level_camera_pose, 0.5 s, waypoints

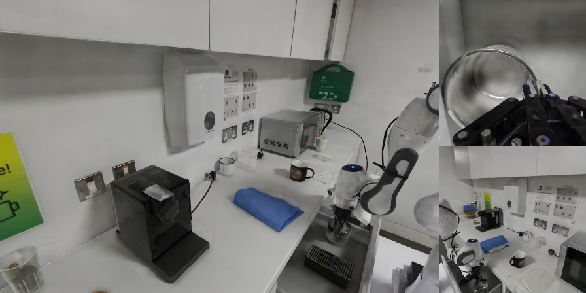R 541 713 773, 3 100 3, -63 5 -77, 5. Camera 594, 0 35 94, 100 0 0
R635678443503600503437505423005

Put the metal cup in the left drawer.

R635680443503600504437505423040
